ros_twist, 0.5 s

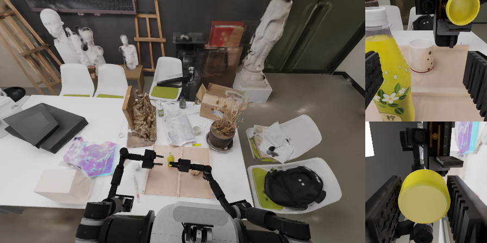R 480 157 224, 1 100 6, 0 6 -100, 30. L 516 238 198, 3 -99 -16, -100 -3 0, 57. Camera -55 58 1410, 63 3 -78, 8 -100 3

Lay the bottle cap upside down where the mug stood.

right_twist: {linear: {x: 0.000, y: 0.000, z: 0.000}, angular: {x: 0.00, y: 0.00, z: 0.00}}
right_gripper: {position: 0.000}
left_twist: {linear: {x: -0.060, y: -0.004, z: 0.074}, angular: {x: -0.14, y: 0.00, z: -0.05}}
left_gripper: {position: 0.055}
